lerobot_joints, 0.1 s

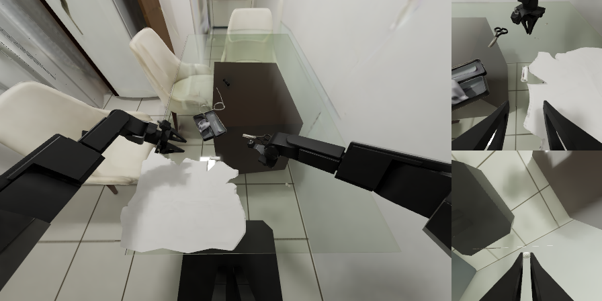R joints -41 31 78 -78 -48 6 68, 502 -158 12, 1 0 -100, 84 -54 1, 9. L joints 36 -38 -38 63 -2 -79 19, 527 203 123, -3 -84 -54, -100 4 0, 44. Torso joints 20. Base. Camera 220 25 609, 51 0 -86, 1 -100 0
{"right_j1.pos": -41.3, "right_j2.pos": 31.2, "right_j3.pos": 77.9, "right_j4.pos": -78.2, "right_j5.pos": -48.5, "right_j6.pos": 6.4, "right_j7.pos": 67.9, "right_grip.pos": 9, "left_j1.pos": 35.8, "left_j2.pos": -37.6, "left_j3.pos": -37.9, "left_j4.pos": 62.8, "left_j5.pos": -2.1, "left_j6.pos": -78.9, "left_j7.pos": 19.0, "left_grip.pos": 44, "t1.pos": 20.0, "forward.pos": 0.0, "left.pos": 0.0, "turn_left.pos": 0.0}

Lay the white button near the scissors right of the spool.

{"right_j1.pos": -41.3, "right_j2.pos": 31.2, "right_j3.pos": 77.9, "right_j4.pos": -79.2, "right_j5.pos": -49.2, "right_j6.pos": 6.0, "right_j7.pos": 70.0, "right_grip.pos": 6, "left_j1.pos": 35.8, "left_j2.pos": -37.6, "left_j3.pos": -37.9, "left_j4.pos": 62.8, "left_j5.pos": -2.1, "left_j6.pos": -78.9, "left_j7.pos": 19.0, "left_grip.pos": 44, "t1.pos": 20.0, "forward.pos": 0.0, "left.pos": 0.0, "turn_left.pos": 0.0}
